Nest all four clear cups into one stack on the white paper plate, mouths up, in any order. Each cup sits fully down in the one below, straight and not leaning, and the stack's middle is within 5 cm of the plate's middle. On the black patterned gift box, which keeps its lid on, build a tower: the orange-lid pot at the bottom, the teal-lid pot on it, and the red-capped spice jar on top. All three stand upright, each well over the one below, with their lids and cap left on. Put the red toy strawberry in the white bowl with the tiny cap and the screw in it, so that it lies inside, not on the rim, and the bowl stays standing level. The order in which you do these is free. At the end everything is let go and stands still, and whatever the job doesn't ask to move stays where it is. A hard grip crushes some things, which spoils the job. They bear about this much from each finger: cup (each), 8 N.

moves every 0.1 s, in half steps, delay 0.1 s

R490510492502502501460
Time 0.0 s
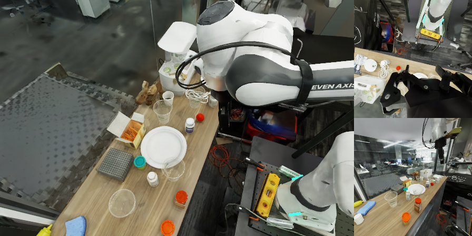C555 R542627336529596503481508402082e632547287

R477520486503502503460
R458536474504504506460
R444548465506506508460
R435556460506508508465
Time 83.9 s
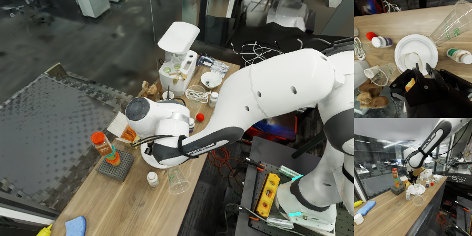C555 R481684338508598519460521411026e579563300

R500396506
R503402530
R502422551497498495500
R502460570496498494500
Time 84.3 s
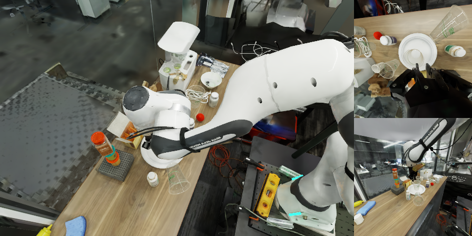C555 R480672340506598521459521411026e582560300

R501492582494498492500
R499510586494498492500
R491518585494498494500
R485520584494498494500
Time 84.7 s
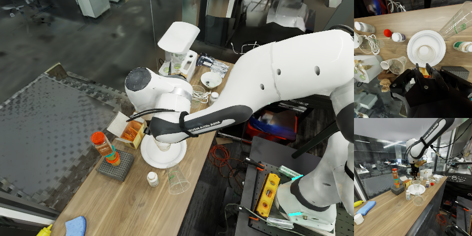C555 R481668353506597522459523412026e583560302

R482518580493496496500
R481516557491496495500
R482514549491498495500
R483512541491498495500
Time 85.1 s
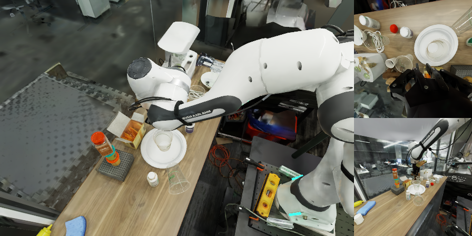C555 R481669364507597522459523412026e580563306

R484512537491498495500
R485512533491498495500
R488510525491498495500
R489510520491498495500
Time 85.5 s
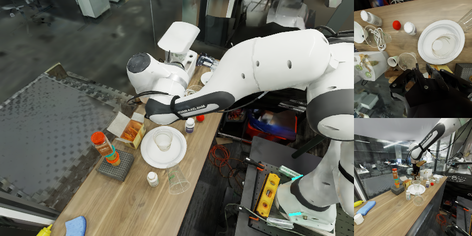C555 R480670370507597523459523412026e578565308

R491510516491498495500
R491510516490498497500
R491510516490498497500
R493510516490498497500
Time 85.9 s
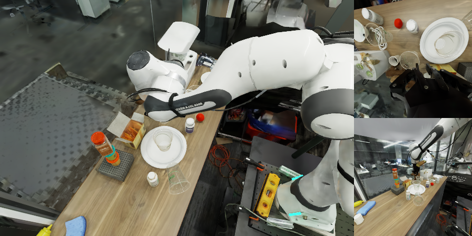C555 R479670373507597523459523412026e577566309

R491510514491498495500
R491510508491498495500
R493510502491498495500
R492510498490498497500
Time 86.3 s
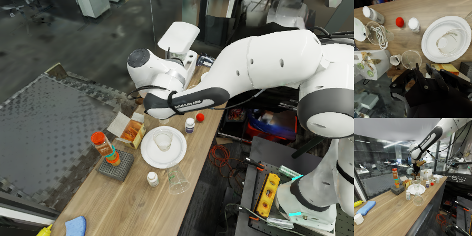C555 R479670376507597522459523412026e576567310

R495510496490498497500
R494508498492498498500
R496506501
R496502501
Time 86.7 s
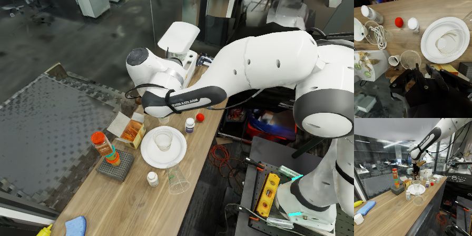C555 R479671375508598520460521411026e575568311

hold
hold
hold
hold
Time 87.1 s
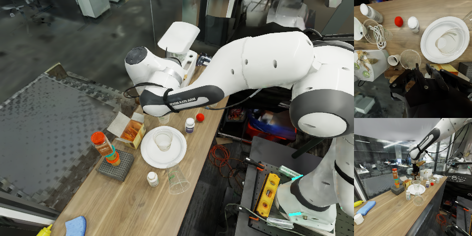C555 R478671376509598518460520410026e574569312

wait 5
R504516501
R504532506
R507554511
R504568514
R499566515
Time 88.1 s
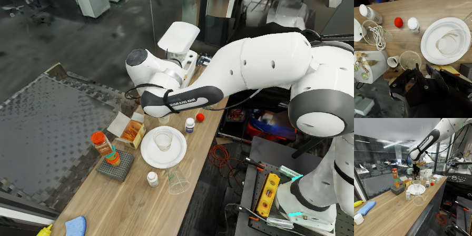C555 R479674376510598518460520411026e574570312

R495560515
R494550513
R494540513503498505500
R493528508504498506500
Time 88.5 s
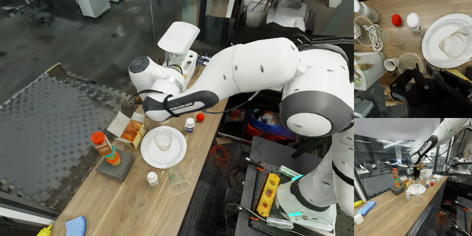C555 R480682377511598517460520411026e572572314

R494518506504498506500
R492512506503498505500
R494510504
R494508506
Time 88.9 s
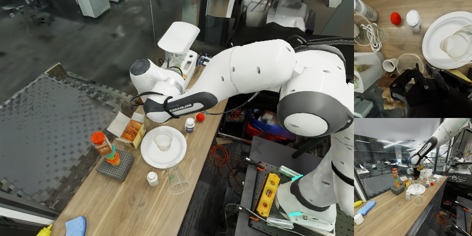C555 R480684378510598517460520410026e571573314

R494508504
R494508504
R497508503
R499506502
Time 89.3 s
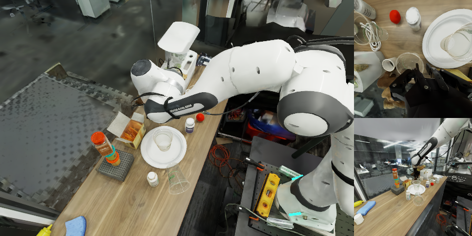C555 R479685378509598518460520410026e571573314

R501502503503500499475
R501500503503500499475
R501498503503500499479
R501496503503500499489
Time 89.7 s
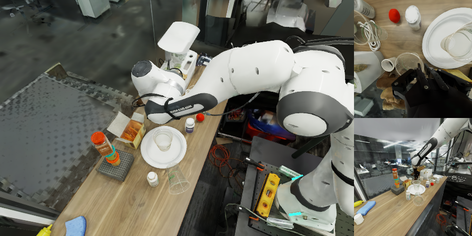C555 R479686378508598518460520410008e571573315

R501496503
R501496503
R499490502
R500484500
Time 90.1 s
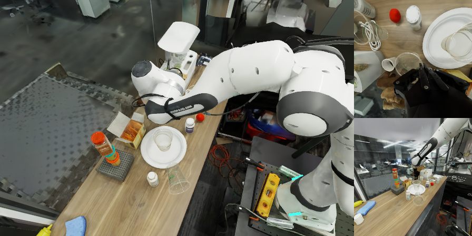C555 R479686378508598519461520410002e571573315

R500478500
R498470499
R501472498
R501476496
R506482496
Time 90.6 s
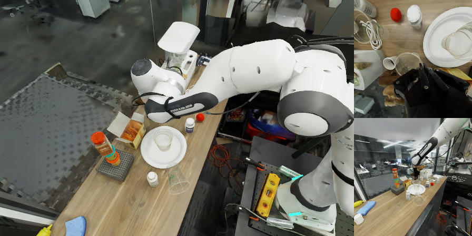C555 R479684379507598519461521410002e571573314

R506488496
R506488494
R506488494
R506490494
R506490496
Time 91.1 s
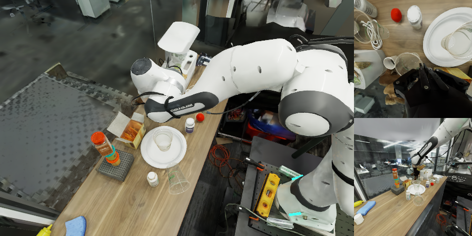C555 R479683379508598519461521410002e572573314

R505494497
hold
hold
hold
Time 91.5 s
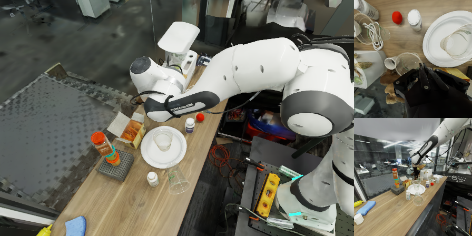C555 R479682378509598519461521410002e572572314

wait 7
R497494501
R497486501
R497464501
R498442499
R500414500
R501392496
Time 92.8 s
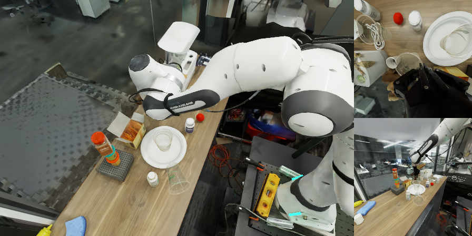C555 R479678379509598519460521411002e573571313

R503380490
R504378487
R504392468
R505406451
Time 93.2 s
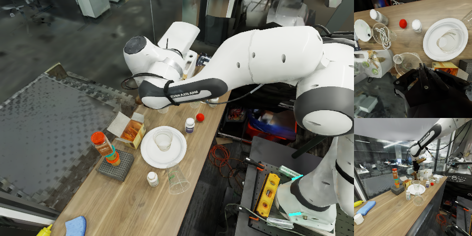C555 R479662378509598520458522412002e577567311

R504434430
R505456415
R508478406
R513494403
